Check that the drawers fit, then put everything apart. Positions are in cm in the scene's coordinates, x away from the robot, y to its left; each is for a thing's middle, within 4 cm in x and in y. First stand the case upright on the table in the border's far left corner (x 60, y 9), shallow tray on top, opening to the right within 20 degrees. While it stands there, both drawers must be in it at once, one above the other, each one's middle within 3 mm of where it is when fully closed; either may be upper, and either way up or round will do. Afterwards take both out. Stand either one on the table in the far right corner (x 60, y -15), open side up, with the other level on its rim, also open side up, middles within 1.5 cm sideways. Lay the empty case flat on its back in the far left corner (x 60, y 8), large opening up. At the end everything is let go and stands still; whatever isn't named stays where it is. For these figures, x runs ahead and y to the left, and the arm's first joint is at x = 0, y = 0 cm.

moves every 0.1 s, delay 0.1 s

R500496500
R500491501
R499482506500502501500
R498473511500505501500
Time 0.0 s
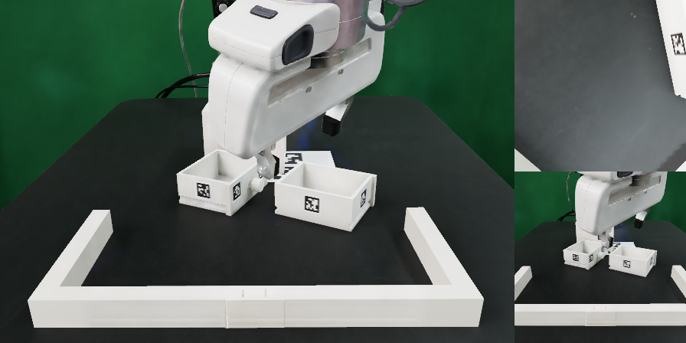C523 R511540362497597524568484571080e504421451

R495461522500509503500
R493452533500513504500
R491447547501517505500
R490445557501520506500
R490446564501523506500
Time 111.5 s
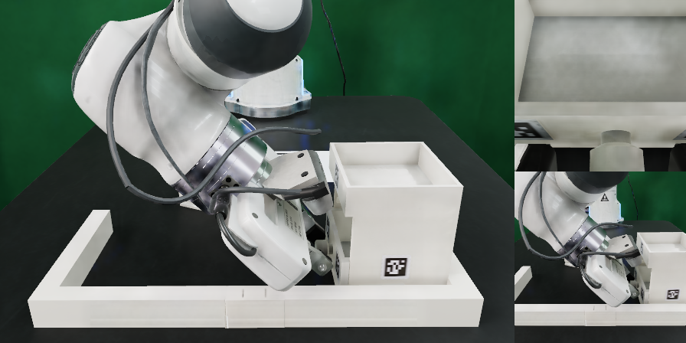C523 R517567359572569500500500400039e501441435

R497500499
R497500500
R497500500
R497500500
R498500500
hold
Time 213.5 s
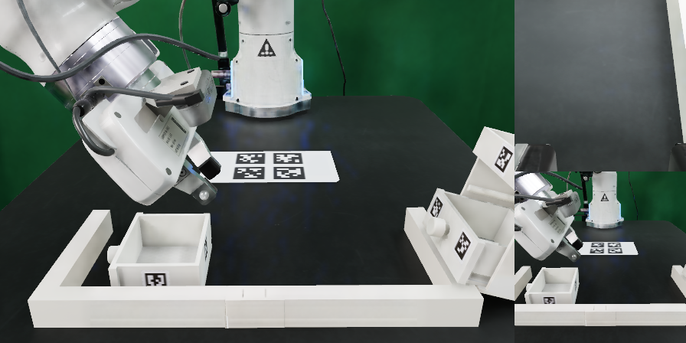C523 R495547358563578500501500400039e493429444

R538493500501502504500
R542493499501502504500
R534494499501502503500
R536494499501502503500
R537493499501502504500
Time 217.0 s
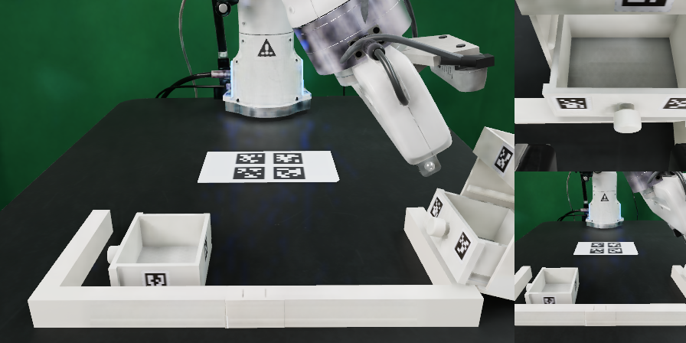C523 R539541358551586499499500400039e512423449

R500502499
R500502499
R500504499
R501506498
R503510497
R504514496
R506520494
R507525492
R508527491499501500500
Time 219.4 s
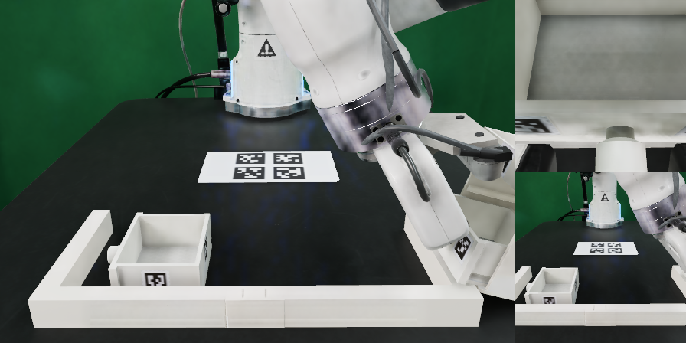C523 R543558355549587501499502400039e514433440

R502502497497500498500
R502502498497500498500
R502502498
R501502499
hold
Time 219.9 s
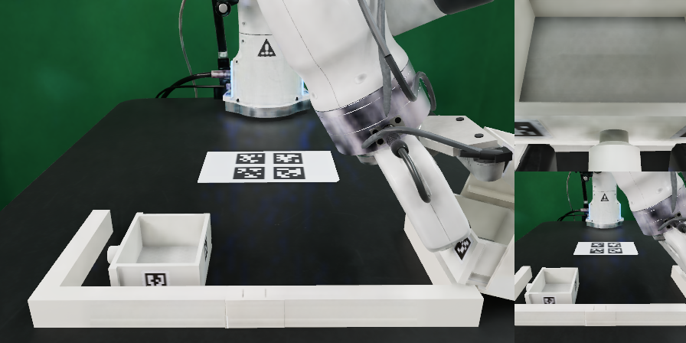C523 R544558355551586499499499400039e514434440

hold
hold
hold
R501499500500500500461
R501500501500500500461
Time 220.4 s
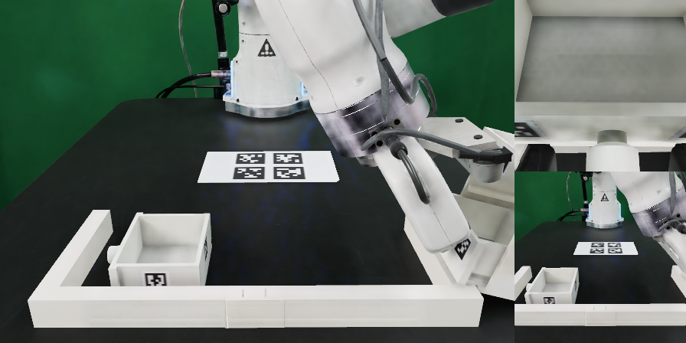C523 R544558355551586499499499400021e514434440

R500500501500500500476
R500500501500500500482
R500500501501500500482
R500500501501500500482
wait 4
R500500502501500499490
R500501503501500497490
R499501506501500494490
R498502507500500491490
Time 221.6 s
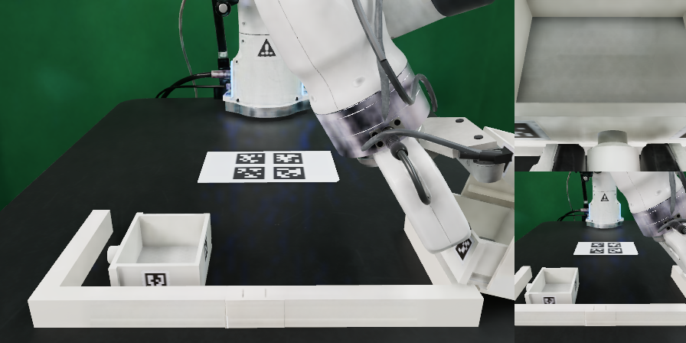C523 R544559355552585499499500400018e513434440

R496502508500499489490
R494502508500499488490
R493502507500500488490
R493503506500500488490
R494502505500500490490
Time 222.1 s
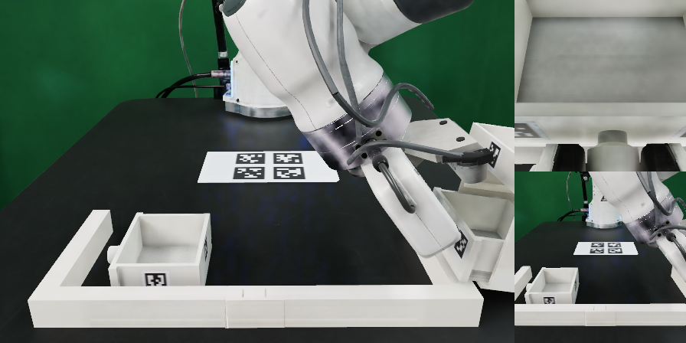C523 R544559357564577499499500400018e510435439

R495502504500500491490
R494503503500500494490
R494504502500500496490
R492503501
R491503501
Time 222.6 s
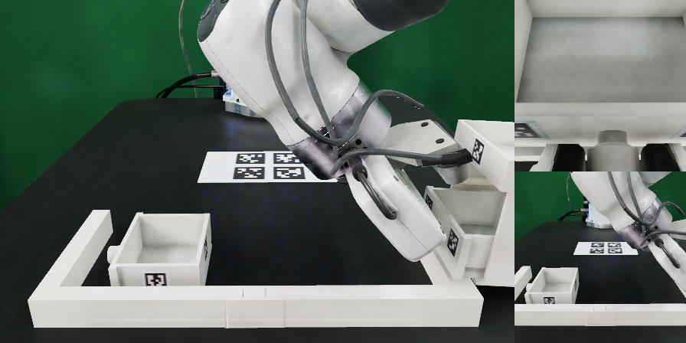C523 R543560357567574499499500400018e507436438

R490503501
R489503501
R488503501
R486503501
R486503501
R486503501
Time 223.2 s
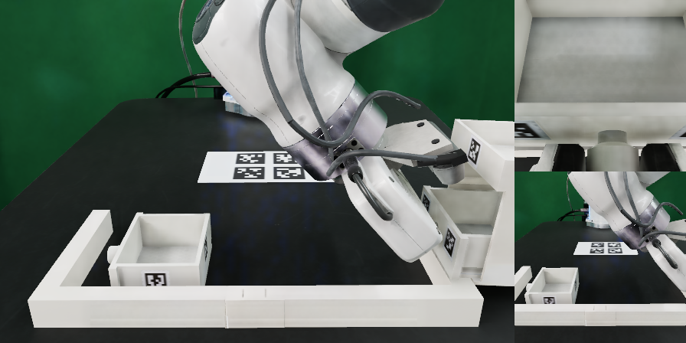C523 R542560357568573500499500400018e506436438

R485503501
R485503501
R485503501
R485503501
R485503501
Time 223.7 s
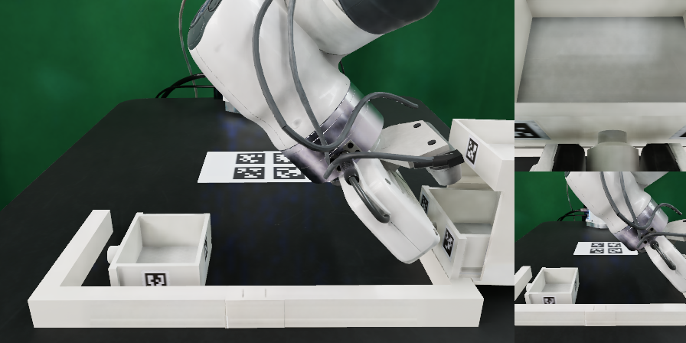C523 R542560357569572500499500400018e505436438

R485503501
R485503501
R485503501
R485503501
R485503501
R485503501
R485503501
R485503501
R485503501
R485503500
R485503501
R485503500
R484503500
R484503500
R484503500
R484503500
R484503500
R484503500
R484503500
R484503500
R484503500
R484503500
R484503500
R483503500
R483502500
R483502500
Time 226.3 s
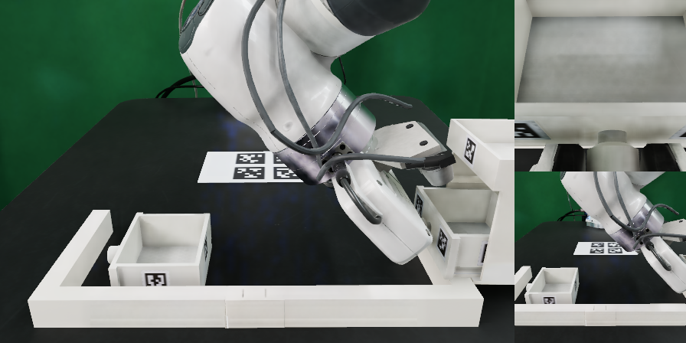C523 R540560357570571500499500400018e504436438

R483502500
R483502500
R483503500
R483503500
R483502500
R483502500
R483502500
R482502500
R482502500
R482502500
R482502500500500503490
R482502500500500503490
R483502500500500503490
R483502500500500503490
R483502500499500503490
R483502500499500503490
R483502500499500503490
R484502500499500503490
R484502500500500503490
R484502500500500503490
R484502500500500503490
R484502500500500503490
R485502500500500503490
R485502500500500503490
R485502500499500503490
R485502500499500503490
R485502500499500503490
R485502500500500503490
R486502500500500503490
R486502500500500503490
R486502500500500503490
R486502500500500503490
R486502500500500504490
R486502500500500504490
R487502500500500504490
R487502500500500504490
R487502500500500504490
R487502500500500503490
R487502501500500503490
R487502501500500503490
R487502501500500503490
R487502501500500503490
R487502501500500504490
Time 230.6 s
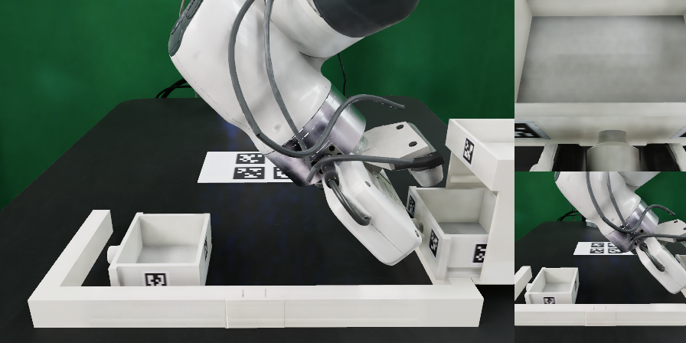C523 R538560357571571500499500400018e503437438

R488502501500500504490
R488502501500500504490
R488502501500500504490
R488502501500500503490
R488502501500500503490
R488502501500500503490
R488502501500500503490
R488502501500500503490
R486502501500500503490
R484502501500500503490
R484502501500500503490
R484502501500500503490
R484502501500500503490
R484502501500500503490
R484502501500500503490
R484502501500500504490
R484502501500500504490
R484502501500500504490
R484502501500500503490
R484502501500500503490
R484502501500500503490
R484502501500500504490
R484502501500500504490
R484502501500500504490
R485502501500500503490
R485502501500500503490
R485502501500500504490
R485502501500500504490
R485502501500500504490
R484502501500500504490
R484502501500500504490
R484502501500500504490
R484502501500500504490
R484502501500500504490
R484501501500500503490
R484501501500500503490
R484501501500499504490
R484502501500499504490
R484501501500499504490
R484501501500499504490
R484502501500499504490
R484502501500499504490
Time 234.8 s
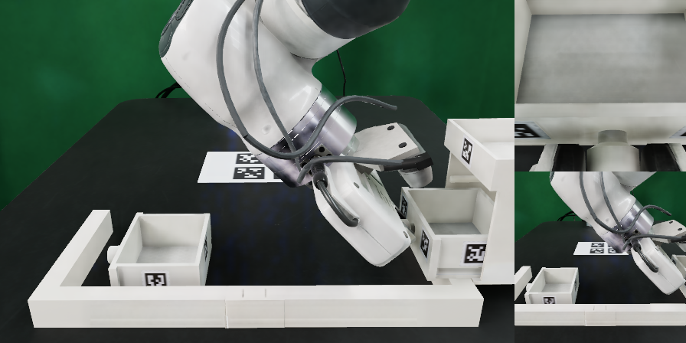C523 R536560357571571499499501400018e502437438

R484502501500499504490
R484501501500499504490
R484501501500499504490
R484501501500499504490
R484501501500499504490
R484501502499499504490
R484501502499499504490
R484502502499499504490
R484501502500499504490
R484501502500499504490
R484501502500499504490
R484501502500499504490
R484501502499499504490
R484501502499499504490
R483501502499499504490
R483501502500499504490
R483501502500499504490
R483501502500499504490
R484501502500499504490
R484501502500499504490
R484501502500499504490
R484501502499499504490
R484501502499499504490
R485501502499499504490
R485501502500499504490
R485501502500499504490
R485501502500499504490
R485501502500499504490
R486501502499499504490
R486501502499499504490
R486501502500499504490
R486501502500499504490
R486501502500499504490
R487501502500499504490
R487501502499499504490
R487501502499499504490
R487501502499499504490
R487501502500499504490
R487501502500499504490
R488501502500499504490
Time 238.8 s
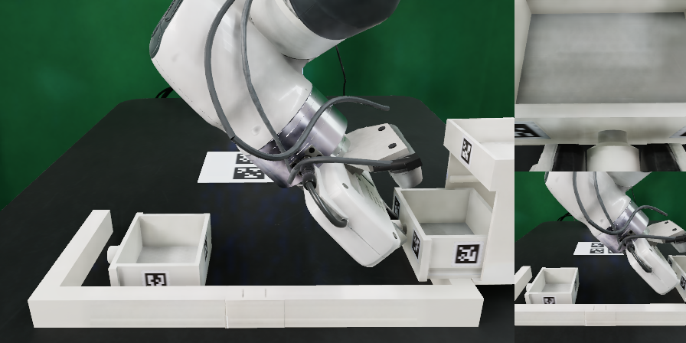C523 R534560357571571499498500400018e502437438

R488501502500499504490
R488501502500499504490
R488501502500499504490
R488501502500499504490
R488501502500499504490
R488501502500499504490
R489501502500499504490
R489501502500499504490
R489501502500499504490
R489501502499499504490
R489501502499499504490
R489501502500499504490
R489501502500499504490
R489501502500499504490
R489501502500499504490
R490501502500499504490
R490501502500499504490
R490501502500499504490
R488501503499499504490
R487501503499498504490
R486501503499498504490
R484501503499498504490
R484501503499498504490
R484501503499498504490
R484501503500498504490
R484501503500498504490
R484501503500498504490
R484501503499498504490
R484501503499498504490
R484501503499498504490
R484501503500498504490
R484501503500498504490
R484501503500498504490
R484501503500498504490
R484501503500498504490
R484501503499498504490
R484501503499498504490
R484501503500498504490
R484501503500498504490
R484501503500498504490
R484501503500498504490
R484501503500498504490
R484501503500498504490
R484501503500498504490
R484501503500498504490
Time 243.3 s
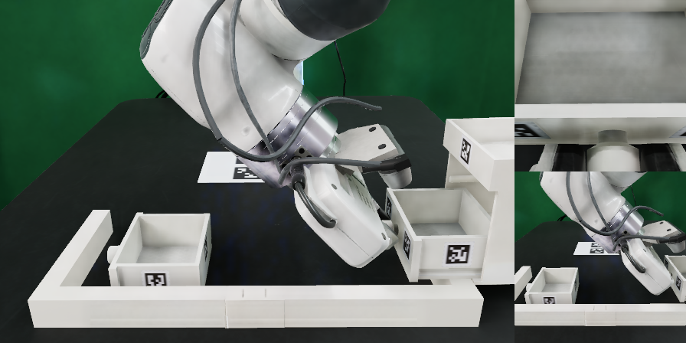C523 R532560357571571499498500400018e501437438

R484501503499498504490
R484501503499498504490
R484501503500498504490
R484501503500498504490
R484501503500498504490
R484501503500498504490
R484501503500498504490
R484501503500498504490
R484501503500498504490
R483501503500498504490
R483501503499498504490
R483501503499498504490
R483501503500498504490
R483501503500498504490
R483501503500498504490
R483501503500498504490
R483501503500498504490
R483501503500498504490
R482501503499498504490
R482500503500498504490
R482500503500498504490
R482500503500498504490
R482500503500498504490
R482500503500498504490
R482500503500498504490
R482500503499498504490
R482500503499498504490
R482500503500498504490
R482500503500498504490
R482500503500498504490
R482500503500498504490
R482500503500498504490
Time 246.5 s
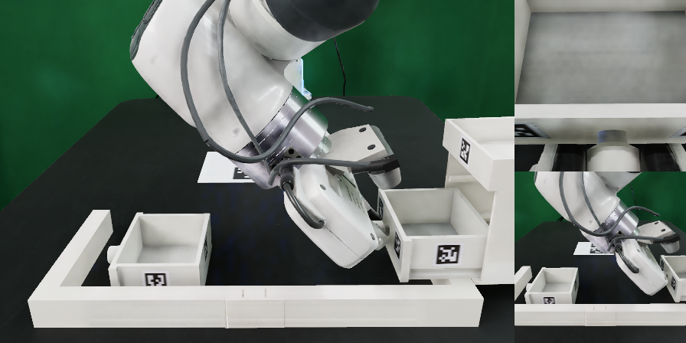C523 R530560357571571499498500400018e500437438

R482500503500498504490
R481500503500498504490
R481500503500498504490
R481500503500498504490
R481500503499498504490
R481500503499498504490
R481500503500498504490
R481500503500498504490
R481500503500498504490
R481500503500498504490
R481500503500498504490
R481500503500498504490
R481500503499498504490
R481500503499498504490
R483500503499498504490
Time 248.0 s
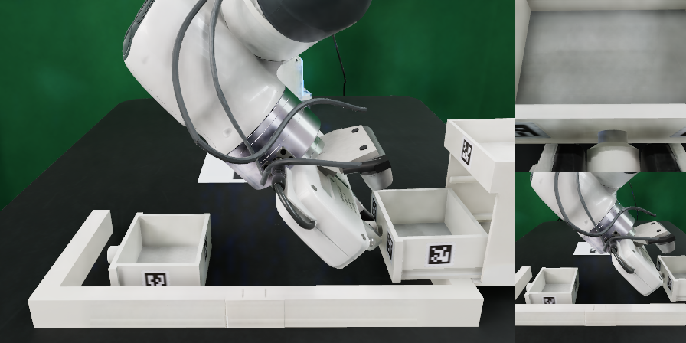C523 R525561357570572498497500400018e499437438

R494498503500498503490
R505497504
R511497503
R511497503
R508497502
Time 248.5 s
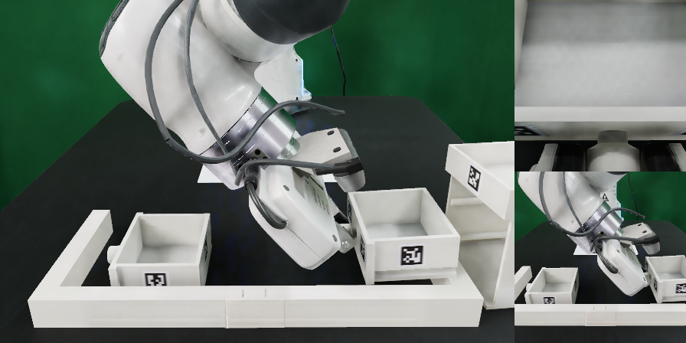C523 R523561358569573499500499400018e498437438

R504497501
R501497501
R499497501
R498498501
R499498500
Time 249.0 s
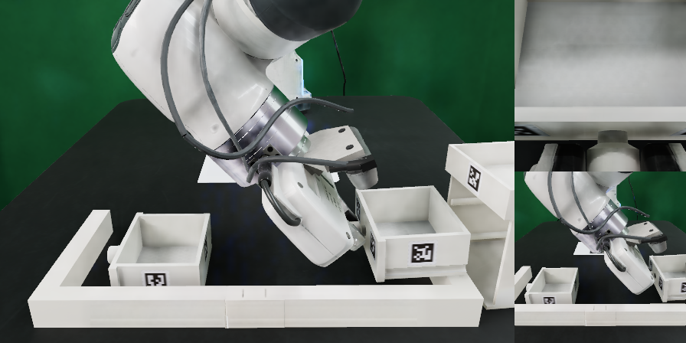C523 R525561358568573500500500400018e499436438

hold
hold
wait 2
R497499500
R496498500
R488494500
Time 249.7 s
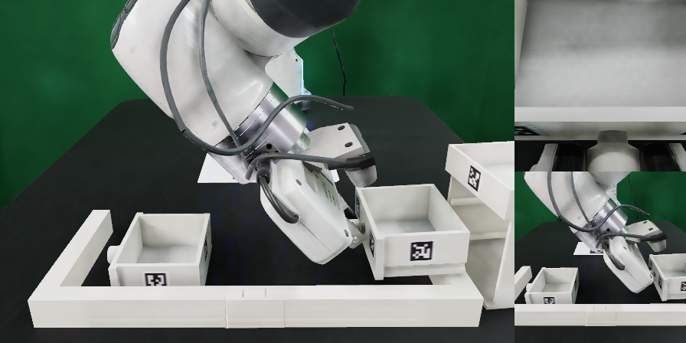C523 R524560358568573499499500400018e499435439

R481490500
R470486501500498500490
R461482503
R465483503500498499490
R463484503500498499490
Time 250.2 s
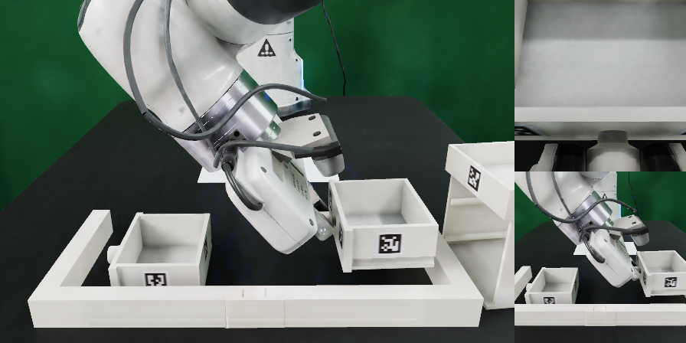C523 R514556358566575499500499400018e497434440

R462486503499497500490
R459487503499496500490
R470490501499497499490
R468491500498497499490
R464493498498496499490
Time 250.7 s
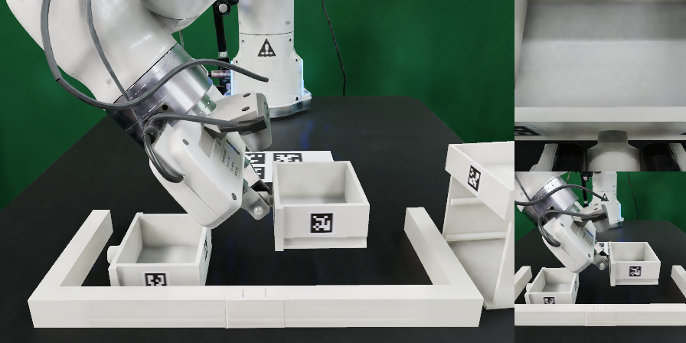C523 R499552359564577500500500400018e492431443

R458493497498495499490
R467494496498496498490
R464496494498496497490
R462499493498496498490
R458501493498496498490
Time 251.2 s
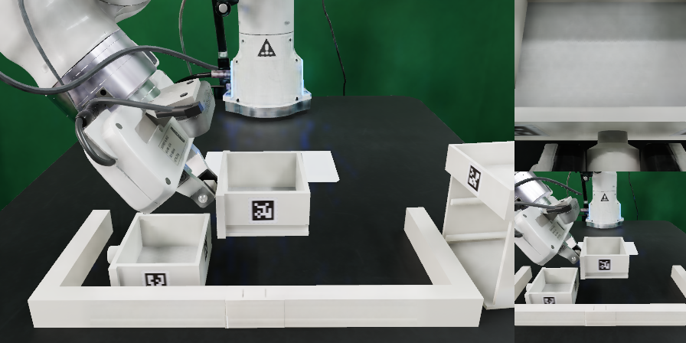C523 R485549360563578501502500400018e487431444

R457504491498496498490
R460508491498497497490
R465511490498497497490
R472512490498496497490
R478512490499496497490
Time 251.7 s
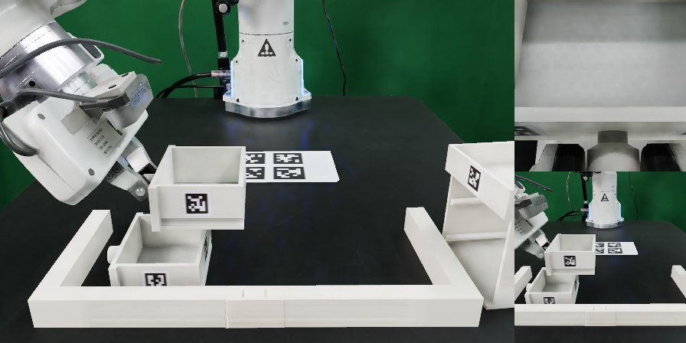C523 R473549360563578500501499400018e483433444

R482510490499496497490
R484509490499496498490
R486509491498496498490
R486508491498496498490
R488508492498496497490
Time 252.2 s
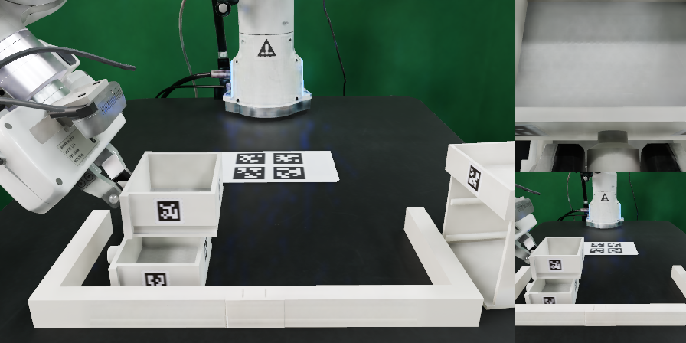C523 R467550360563578500501499400018e481436442

R488508493498496497490
R488509493498496497490
R490509493499496498490
R493509493499496498490
R495508493499497498490
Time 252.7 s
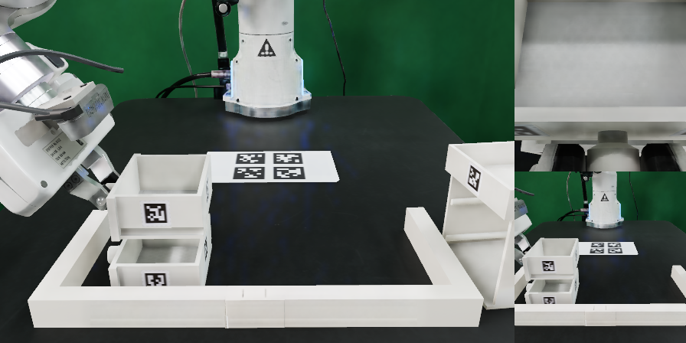C523 R465551360563578500502499400018e480437442

R496507493498497497490
R497507493498497497490
R496506493498497497490
R496506492498497498490
R497504493
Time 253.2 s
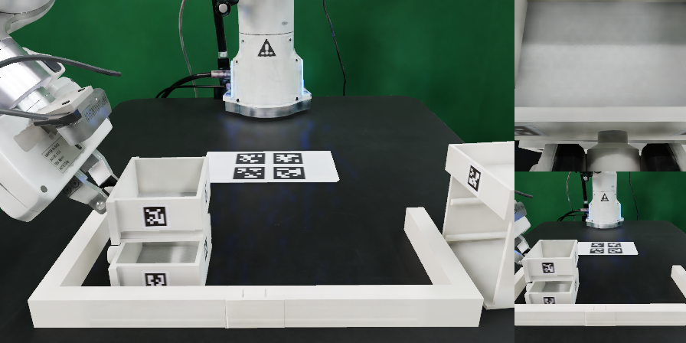C523 R465552359564577501504499400018e479438441

R498501494
R500499496
R502497498
R502497500
R502498501
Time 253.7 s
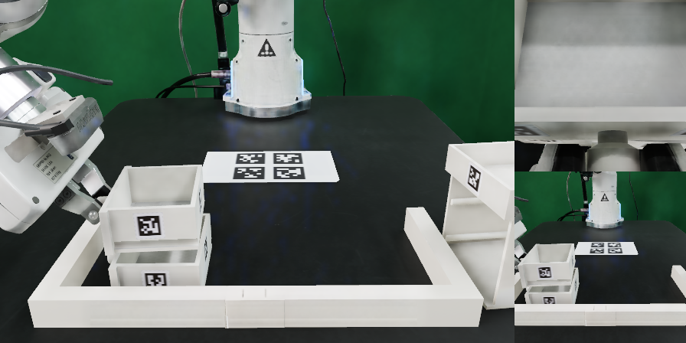C523 R464553357565576501505497400018e478441440

R501498502
R501498502
R501498502
R501498502
R501498502
R501498502
R501500502
R501502502
R501505502501501500490
R501508502
R501508502502500500490
R501510501
R501511500
R500512500
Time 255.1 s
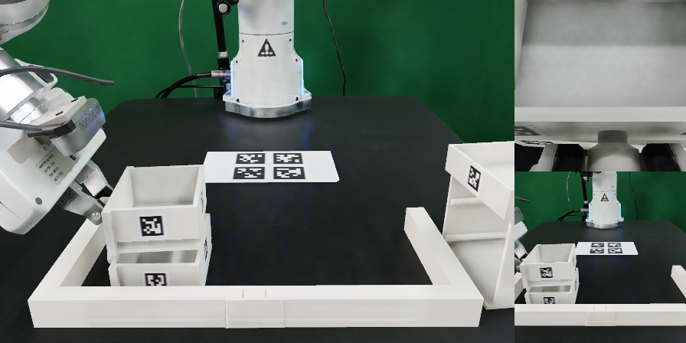C523 R464553358565576502505498400018e478441440

R500511500
R499510499
R499508499
R499508498
R499507498
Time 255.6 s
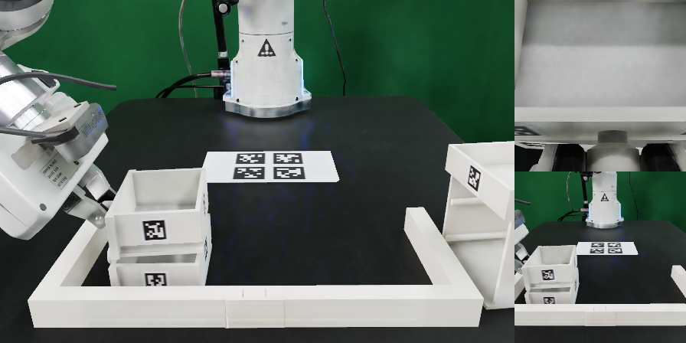C523 R465554358565576502505499400018e478442440

R499507498
R499507498
R498505497
R498503496
R498501496
R499500497
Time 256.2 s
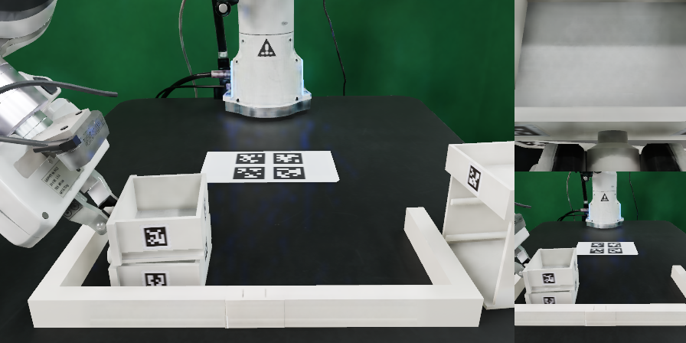C523 R464556358565576503505499400018e478443439

hold
hold
hold
hold
R500500501500501500522
R500500501500501500522
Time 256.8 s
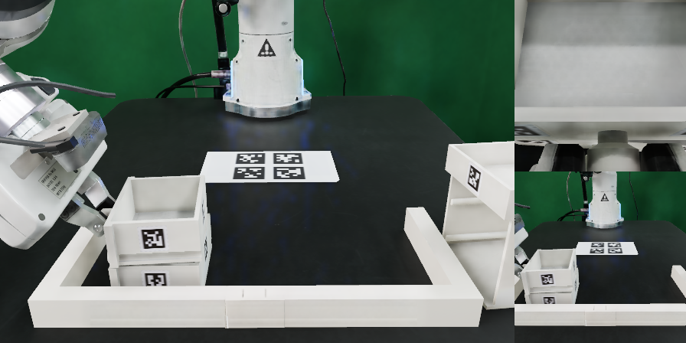C523 R464556358565576502505499400022e478443439

R500500501500500500517
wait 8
R499497501
R497494501
R497486501
R497478501500500499500
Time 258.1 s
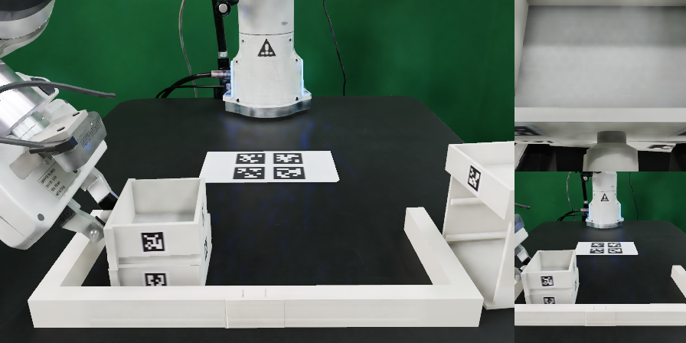C523 R464556358565576502505499400039e478442439

R503465502501500497500
R510454503501501495500
R525447505501501492500
R538445508501501491500
R548453511501502489500
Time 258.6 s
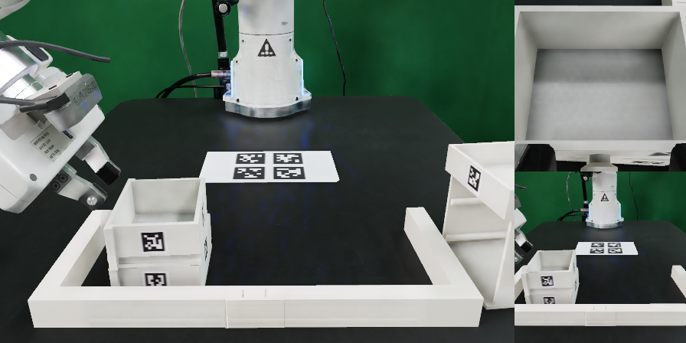C523 R469542357569572503505499400039e479436443

R552461512501502489500
R552468512500503488500
R538478511500503490500
R539483510500504490500
R542486509500504489500
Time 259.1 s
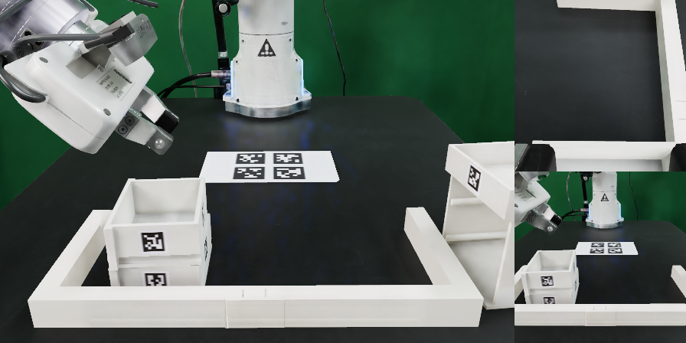C523 R484534359576565504505500400039e482430447

R550486508500504488500
R540487507500504491500
R541491508500504491500
R543494507500504490500
R548497508499504489500
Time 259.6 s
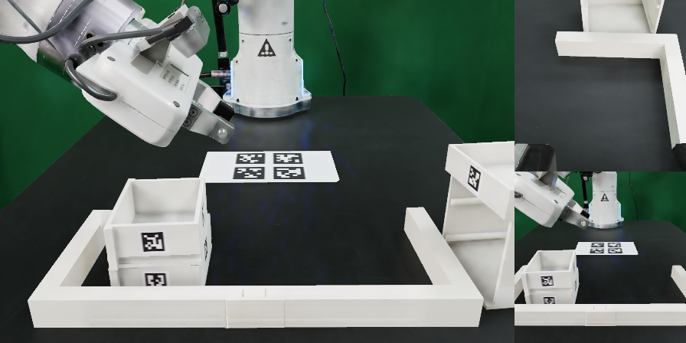C523 R499533361583556504504501400039e485428447

R537498506499504491500
R537503506498504492500
R537508505497504491500
R543513505497504490500
R533511504497503493500
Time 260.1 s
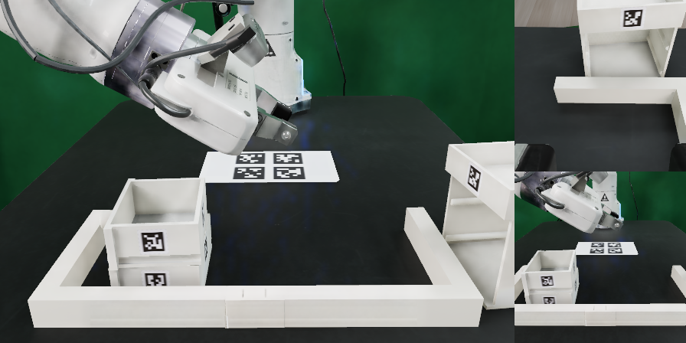C523 R512534363588547503503502400039e486428446

R533518502498503493500
R532521501498504493500
R532523500497504492500
R527521500497504493500
R522520499498504494500
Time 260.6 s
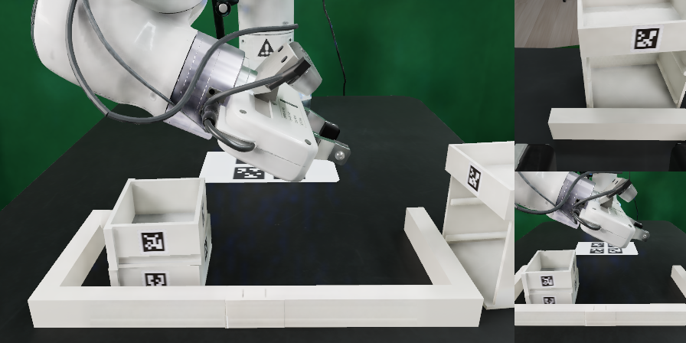C523 R524542364592540503503502400039e488432443

R518517499498504495500
R516514498497504496500
R514512497497503496500
R513510496497503497500
R511508496497503497500
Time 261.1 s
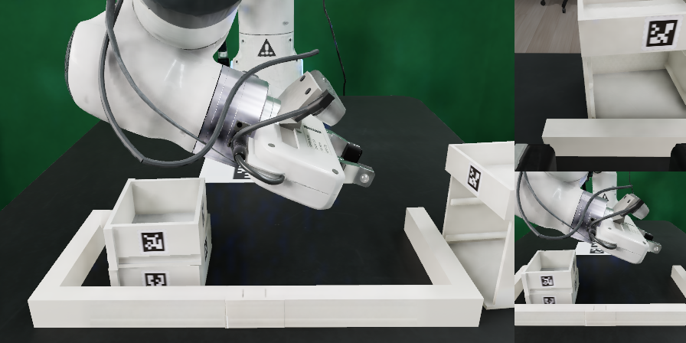C523 R528546366593537503502502400039e488435441

R510508495497504497500
R510509494497504497500
R510510494498504498500
R509509495498503498500
R507507494498503498500
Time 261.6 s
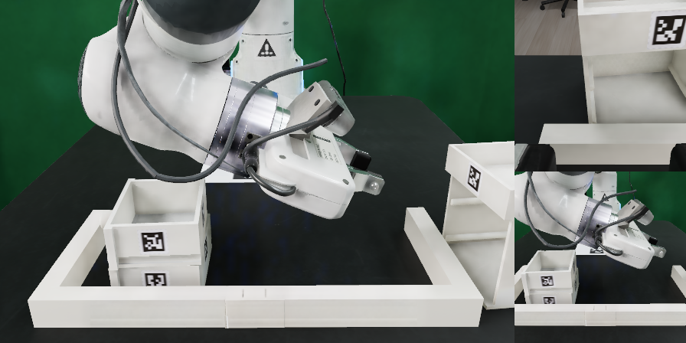C523 R531549366594535503502503400039e488436440

R505505493497503498500
R504503492497503498500
R504503492497503499500
R504502492497503499500
R503503494498503499500
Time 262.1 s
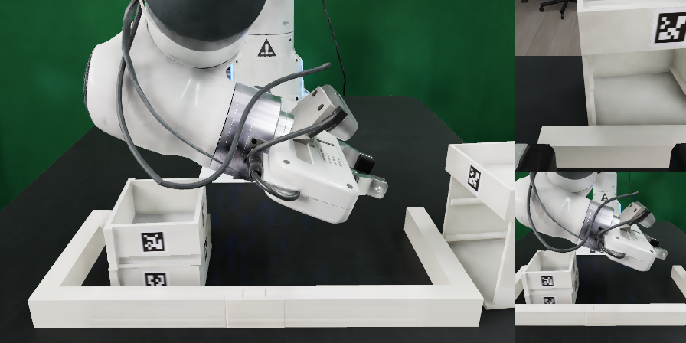C523 R532549365594534500500501400039e488437439

R502503496
R500503498
R498501499
hold
hold
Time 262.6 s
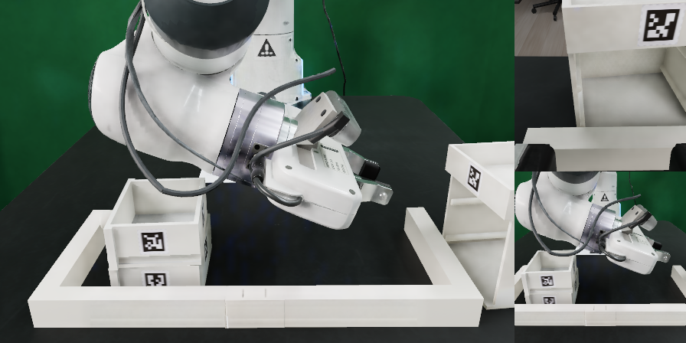C523 R532550364594534499499500400039e489438439

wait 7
R503500502500499500500
R506501503
R512503505500497500500
R517506507500495500500
R524510510500493500500
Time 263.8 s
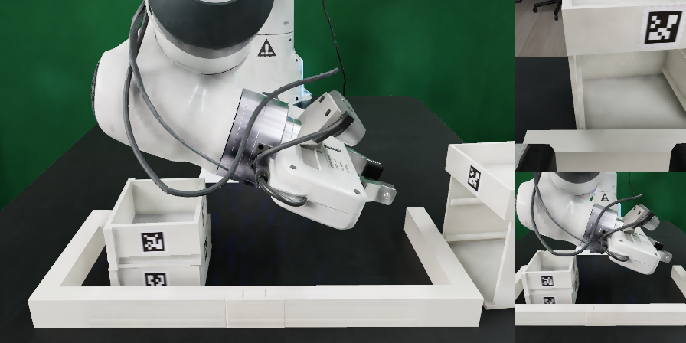C523 R535550365594534501501500400039e491438438

R529513512500492500500
R532516513500492500500
R533517512500492500500
R522514508499494501500
R519513505499496501500
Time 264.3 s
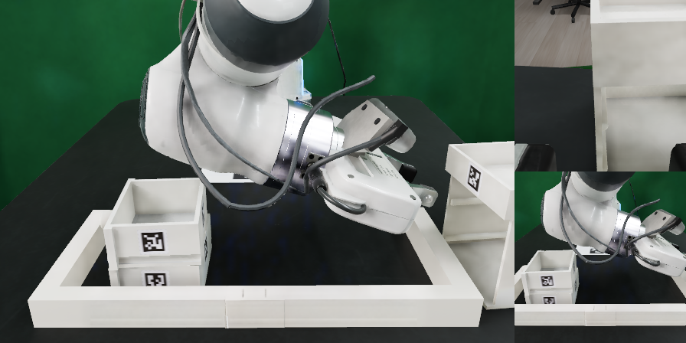C523 R546553369594533508508501400039e494440436

R517512502499497501500
R513510500
R514510500
R513510499
R512509499
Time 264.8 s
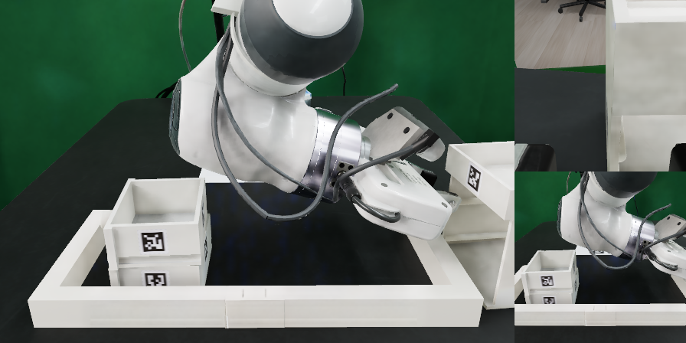C523 R551556370594533510511501401039e496441435

R512508498
R511508498
R510507497
R509507497
R509507497
